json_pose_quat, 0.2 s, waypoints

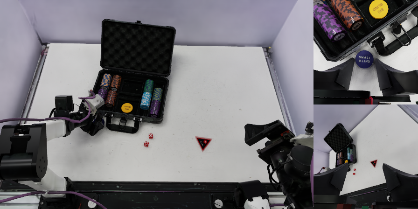R 134 -296 303, 94 -7 -34, -27 -77 -58, 91. L 323 242 21, 54 -54 -64, -70 -72 2, 58. Camera -164 9 954, 52 -1 -85, 0 -100 1
{"right": {"position": [0.134, -0.296, 0.303], "rotation": [0.166, -0.763, 0.296, -0.550], "gripper": 0.091}, "left": {"position": [0.323, 0.242, 0.021], "rotation": [0.167, 0.841, -0.337, 0.389], "gripper": 0.058}}

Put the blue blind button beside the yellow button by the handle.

{"left": {"position": [0.323, 0.244, 0.015], "rotation": [0.159, 0.846, -0.327, 0.389]}}
